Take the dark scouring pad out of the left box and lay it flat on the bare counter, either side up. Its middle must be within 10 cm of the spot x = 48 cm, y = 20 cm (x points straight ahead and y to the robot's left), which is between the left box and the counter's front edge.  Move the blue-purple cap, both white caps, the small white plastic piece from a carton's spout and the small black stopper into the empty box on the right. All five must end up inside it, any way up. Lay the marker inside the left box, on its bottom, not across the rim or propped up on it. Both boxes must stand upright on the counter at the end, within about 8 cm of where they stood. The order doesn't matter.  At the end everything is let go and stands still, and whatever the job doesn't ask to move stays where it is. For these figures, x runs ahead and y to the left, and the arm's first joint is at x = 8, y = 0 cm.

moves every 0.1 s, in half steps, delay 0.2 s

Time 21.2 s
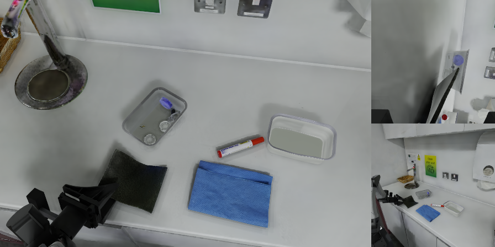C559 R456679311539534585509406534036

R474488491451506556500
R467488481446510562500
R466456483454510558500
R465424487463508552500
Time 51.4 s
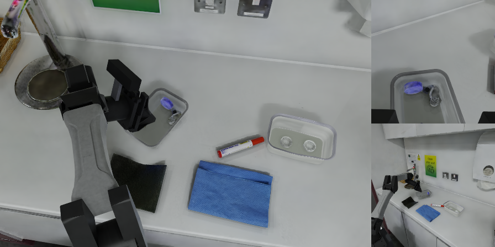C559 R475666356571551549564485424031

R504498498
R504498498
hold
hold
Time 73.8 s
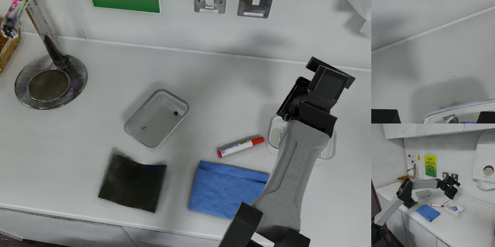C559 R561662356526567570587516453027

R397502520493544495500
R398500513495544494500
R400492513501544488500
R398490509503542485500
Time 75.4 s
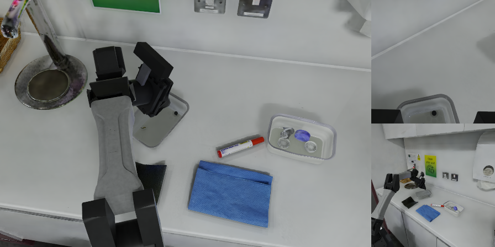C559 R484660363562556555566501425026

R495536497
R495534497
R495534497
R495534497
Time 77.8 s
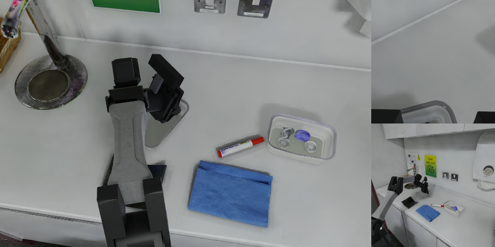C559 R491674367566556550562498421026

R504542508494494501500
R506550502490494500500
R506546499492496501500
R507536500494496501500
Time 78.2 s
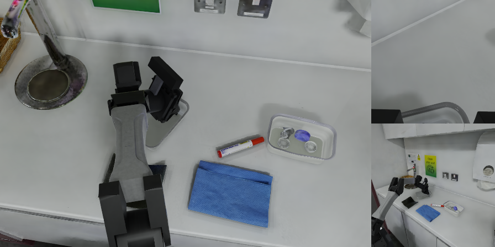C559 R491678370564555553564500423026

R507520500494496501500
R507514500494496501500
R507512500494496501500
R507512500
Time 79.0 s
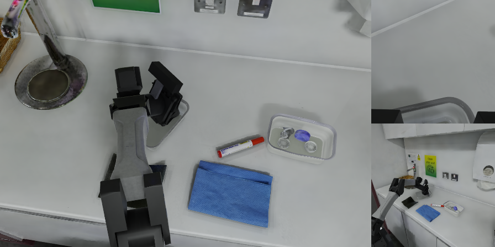C559 R490682370563556553565499424026

R504506501
hold
R499494502
R499494502
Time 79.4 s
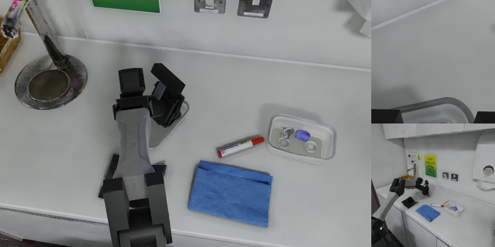C559 R491684369563557552565498424026

R499494502
R499494502
R499494502
R499494502
R499494502
R499494502
R499494502
R499494502
R499494502
R499494502
R499494502
R499494502
R499494502
R499494502502500501474
R499496502502500501474
R500496500500502500489
R502496501501502498495
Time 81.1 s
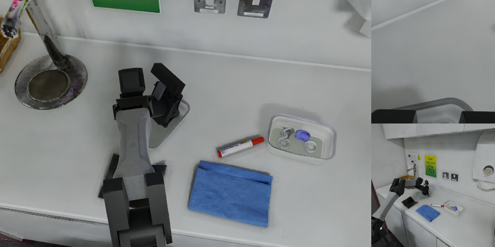C559 R491684369563558553565498424009

R500496503503502500495
R502500501503502500495
hold
hold
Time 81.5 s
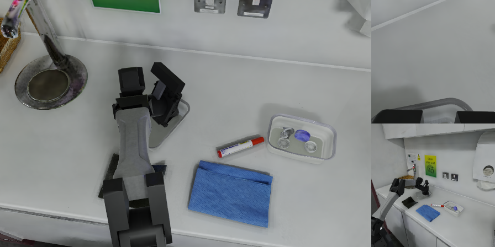C559 R491684369563558552565498424006

hold
hold
hold
R502502497
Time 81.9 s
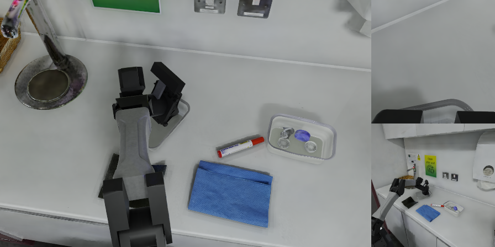C559 R491684370562557553565498424006

R502504497
R501504496
R500504497
hold
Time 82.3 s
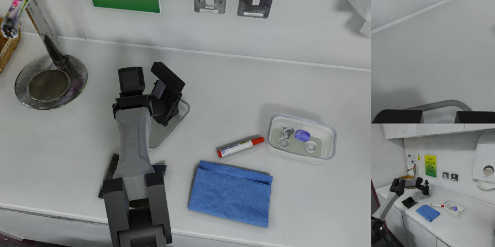C559 R491684370563557553565498424006

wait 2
R500484497
R501470496
R501434488
R500396486
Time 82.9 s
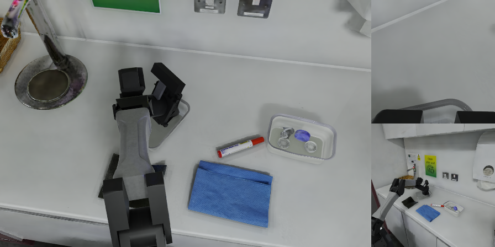C559 R492684369563557552565498424006

R509360484510500503495
R514334490519500504495
R543352491518504506495
R574392489509506504495
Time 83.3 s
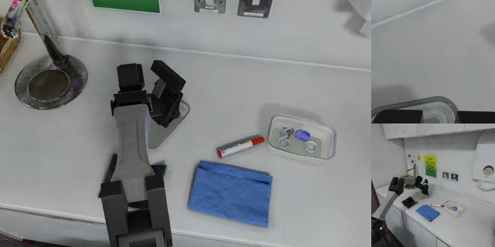C559 R492676365564559550565494424006

R617452487501510506495
R643486489495510507495
R652492486495508507495
R652486486500506507495
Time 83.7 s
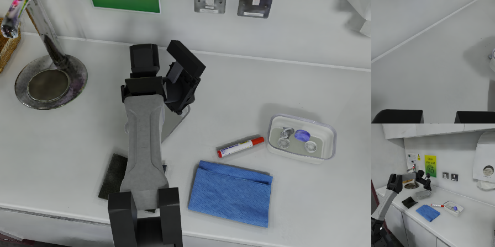C559 R505661364566557549559501419006

R647486477499504504495
R640480472501502506495
R639474464502502504495
R641466460504502505495
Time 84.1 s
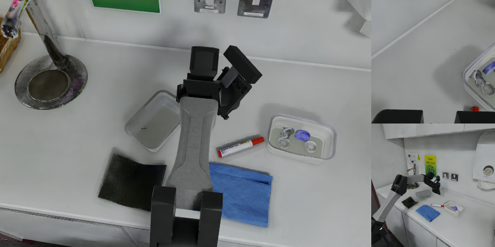C559 R534663361569559541550501414006

R634466453503502502495
R627470453503502502495
R594494464500498503495
R568518477498494503495
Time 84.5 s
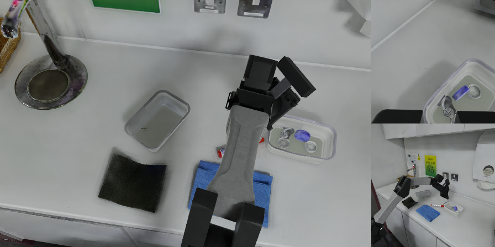C559 R559664353571560536543503410006

R530550492494492505495
R507582500487490508495
R495594504484490508495
R490600503483490510495
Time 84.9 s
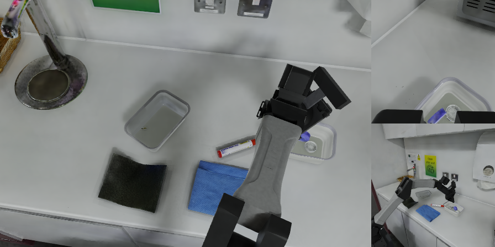C559 R572665348572560534540504408006

R490576503487492508495
R491548506492492504495
R493528507495492504495
R494524505496494502495
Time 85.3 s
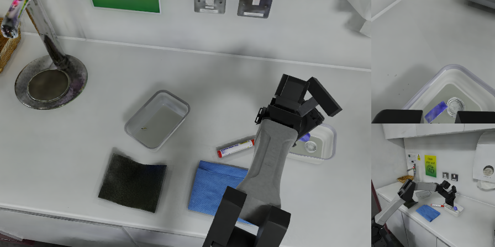C559 R572676347570564531541500409006

R492526504495494504514
R493526503495494504513
R495526504495494504512
R492526504495494504500
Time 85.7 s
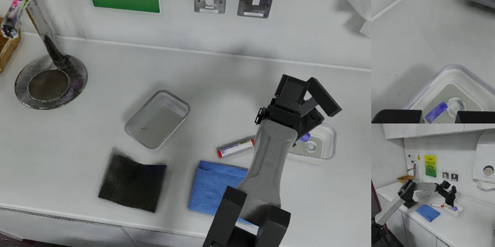C559 R572676347570564531541500409014

R495522504496494502500
R498512503
hold
R500498503
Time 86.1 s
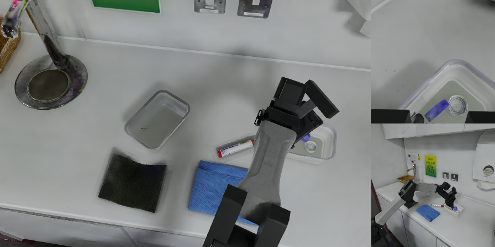C559 R571679347569566531542499409018

hold
hold
hold
hold
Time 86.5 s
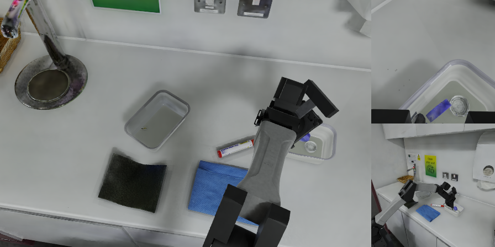C559 R571679348568566532543499410018

R500484500
R500470500503500500500
R500434500508500496500
R499400502515500493500
R481372499520504492500
R463350493524508490500
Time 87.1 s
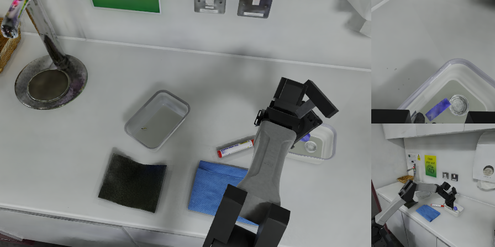C559 R571679347568566532544498410018

R428364488526514491516
R397396486526522494516
R386438481525524496506
R390464476523524495500
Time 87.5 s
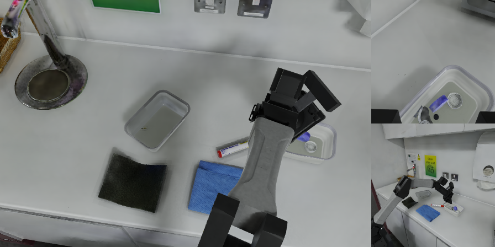C559 R565665346570562535542503409032

R407482476518522496500
R421486483515518496500
R432494499511510495500
R438502508507504497500
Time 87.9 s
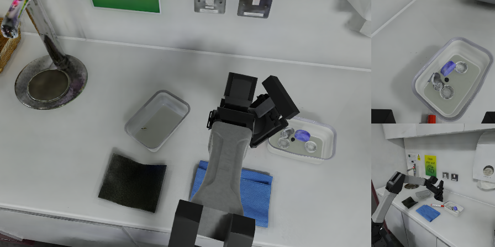C559 R545667344572561533537506407034

R453500511505500496500
R464508509501500498500
R477512501
R487514498
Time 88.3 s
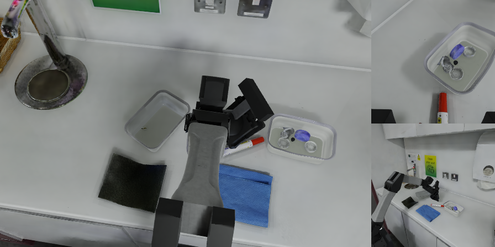C559 R534669345572560535538507408034

R493510495
R496504495
R496502495
R496502495
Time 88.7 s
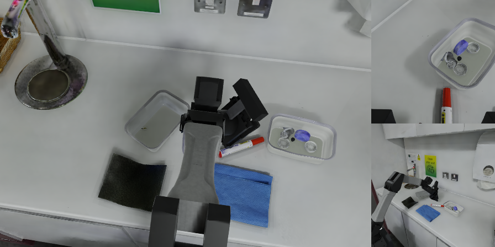C559 R533671346572560535539507408034

R496502495
R496502495
R499504494
R501504496
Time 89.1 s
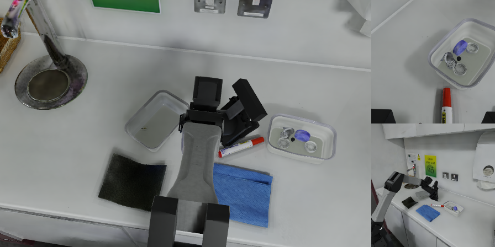C559 R532670346573559535538508408034

R501504496
R500504497
R500504497
hold
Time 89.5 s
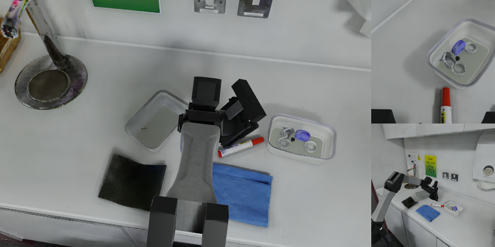C559 R532670346573559534537507407034

hold
hold
hold
R519510491499502502500
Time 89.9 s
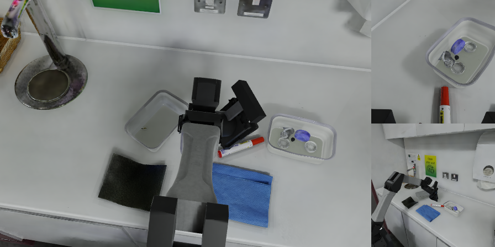C559 R532671345573559533537507407034

R536522481498506503500
R530540482497504505500
R522550486495504507500
R513554492495502507500
R506550499497500505500
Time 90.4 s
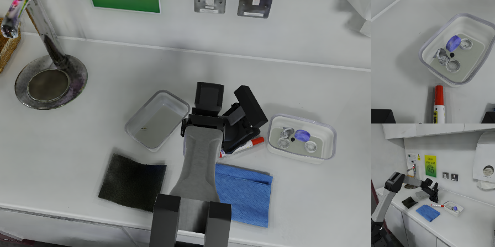C559 R534675343573561531535505407034

R505534503
R507518505
R508506506
R508500506
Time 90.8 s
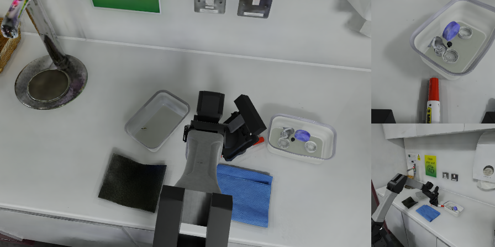C559 R534683341573563528535501406034

R507500505
R507500505
R507500505
R507500505
R508500503
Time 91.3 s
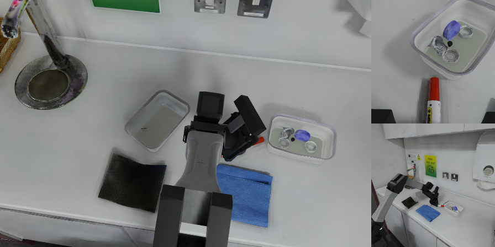C559 R534683342573562528535502406034

R507500500
R504500501
hold
hold
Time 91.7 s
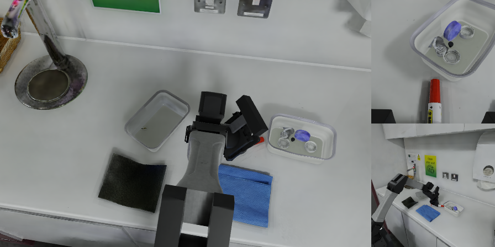C559 R535683342572563529535503406034

R500500500499500502466
R500500500500500500466
R500498500500500500482
R500500500500500500485
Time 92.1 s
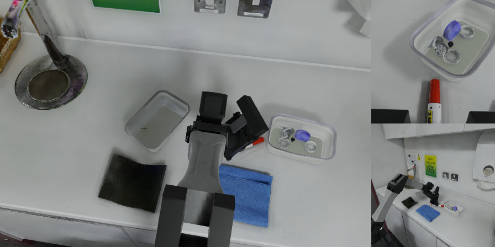C559 R535683342572563529535503406017

R500498500500500500485
R500500500500500500485
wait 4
R492484501500498500490
R484470501500496500490
R477442498503494500490
R471416496506494499490
R469376492511494498490
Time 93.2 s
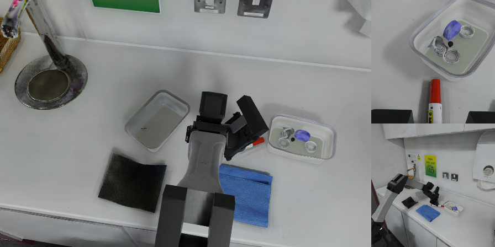C559 R535683341572564528535502406015

R464338492518492498490
R459336503522488496490
R453354511520486497490
R428404535512476496490
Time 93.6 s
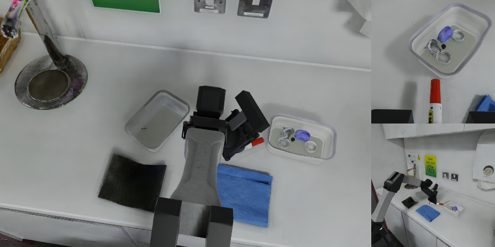C559 R532672338571565529536501407015

R409436563507468497490
R379450588505456496490
R359466601502450494490
R343496590495446494490
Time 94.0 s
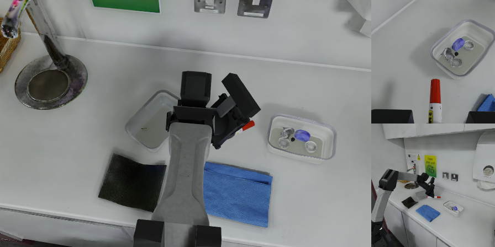C559 R522660343568562539546506411015

R335510574491446491490
R350516548490454493490
R366518530492462494490
R401510515495472497490
